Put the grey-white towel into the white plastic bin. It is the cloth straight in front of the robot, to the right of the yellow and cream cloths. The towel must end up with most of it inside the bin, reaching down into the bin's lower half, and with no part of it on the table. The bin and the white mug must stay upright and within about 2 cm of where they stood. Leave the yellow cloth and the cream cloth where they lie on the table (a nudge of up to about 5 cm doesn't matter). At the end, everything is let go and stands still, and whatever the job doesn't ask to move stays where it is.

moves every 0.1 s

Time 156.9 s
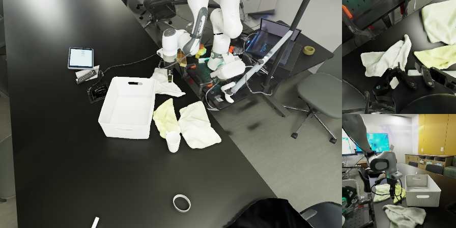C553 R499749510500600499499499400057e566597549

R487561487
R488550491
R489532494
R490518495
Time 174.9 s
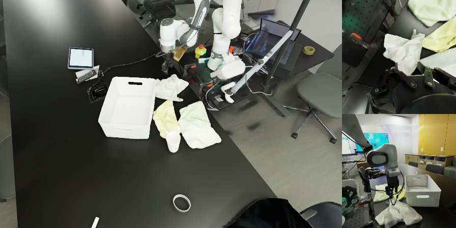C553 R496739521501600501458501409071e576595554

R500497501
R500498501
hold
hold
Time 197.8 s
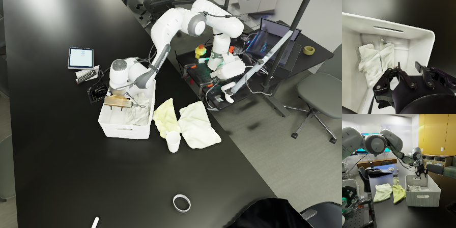C553 R418743442474597501403474497056e523648516

R526438504501501497500
R525450504501502497500
R519472504501501497500
R514490503500501497500
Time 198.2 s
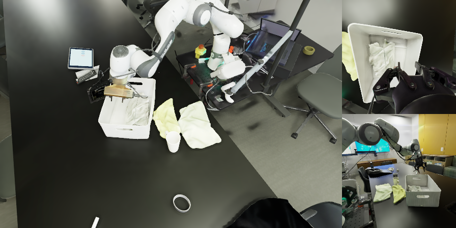C553 R424723442474597502403474496056e528636518

R510502502500501497500
R507506502500501497500
R505505501
R503502500
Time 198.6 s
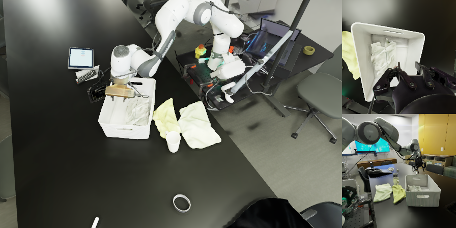C553 R425724442476597502403476497056e529635519

R502501500
hold
hold
hold
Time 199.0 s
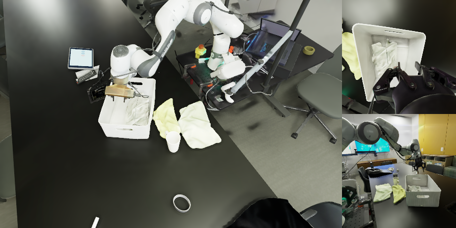C553 R426724443477597502403477498056e529635519

hold
hold
hold
hold
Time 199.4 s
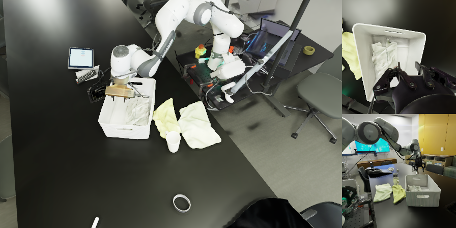C553 R426724442477597503403477498056e529635519

hold
hold
hold
hold
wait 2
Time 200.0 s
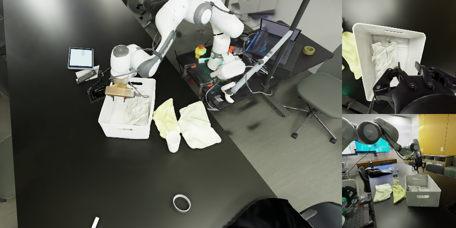C553 R426724442477597503403477497056e529635519

hold
hold
hold
hold
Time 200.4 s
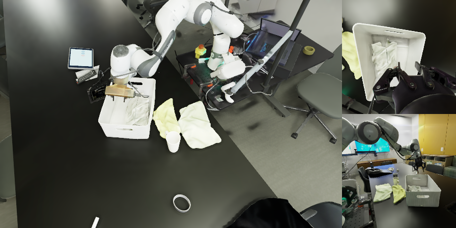C553 R426724442477597503403477497056e529635519

hold
hold
hold
hold
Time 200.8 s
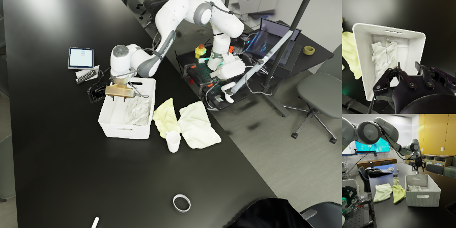C553 R426724442477597503403477497056e529635519

done
